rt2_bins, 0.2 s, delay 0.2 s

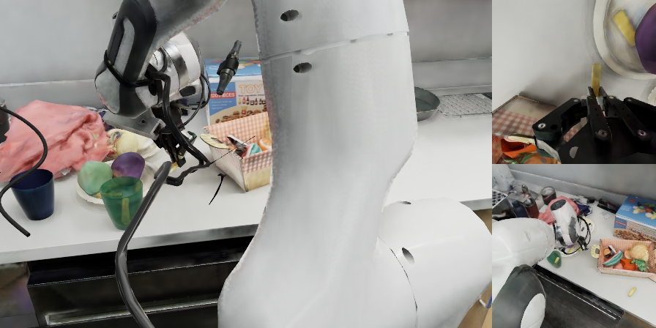R 618 177 248, 18 -17 -97, 66 75 -1, 11. Camera -262 130 727, 86 -10 -49, -12 -99 0

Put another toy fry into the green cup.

0 115 127 146 124 105 142 255
